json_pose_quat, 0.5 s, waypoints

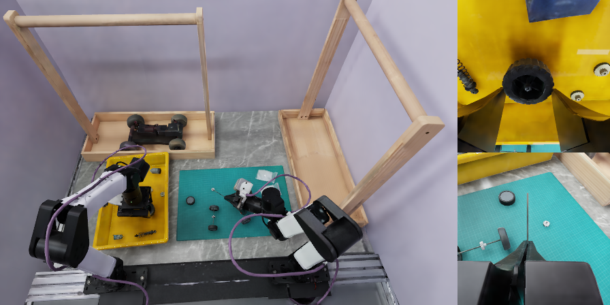R 249 -72 85, 48 86 -16, 88 -46 12, 1. L 239 231 46, 0 14 -99, 100 2 1, 57. Camera -156 -49 972, 57 -3 -82, -5 -100 1
{"right": {"position": [0.249, -0.072, 0.085], "rotation": [0.295, -0.633, -0.425, -0.575], "gripper": 0.001}, "left": {"position": [0.239, 0.231, 0.046], "rotation": [0.048, -0.698, -0.712, -0.051], "gripper": 0.057}}

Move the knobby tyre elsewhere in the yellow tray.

{"right": {"rotation": [0.295, -0.633, -0.425, -0.576], "gripper": 0.000}, "left": {"position": [0.236, 0.239, 0.039], "rotation": [0.057, -0.701, -0.708, -0.062], "gripper": 0.072}}
